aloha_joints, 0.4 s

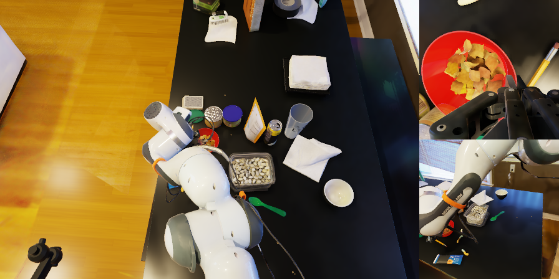R joints 24 66 15 -63 -40 122 22, 670 360 50, 18 -28 -94, -50 80 -34, 4. Camera 183 132 1138, 44 13 -89, 29 -96 0
[0.422, 1.146, 0.262, -1.100, -0.704, 2.121, 0.392, 0.05]

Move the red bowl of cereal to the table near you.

[0.386, 0.867, 0.274, -1.522, -0.692, 2.196, 0.582, 0.00]
